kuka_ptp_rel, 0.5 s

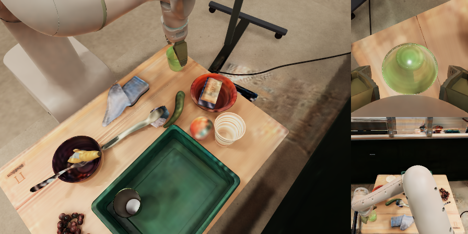R joints 23 51 63 91 -51 62 34, 432 296 71, 4 9 -100, 91 -41 0, 147. Camera 833 -151 719, -31 34 -89, 74 67 0

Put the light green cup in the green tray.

PTP_REL {A1 0.41, A2 1.12, A3 -0.48, A4 0.00, A5 -1.18, A6 -0.65, A7 0.95}
GRIP(91.4)
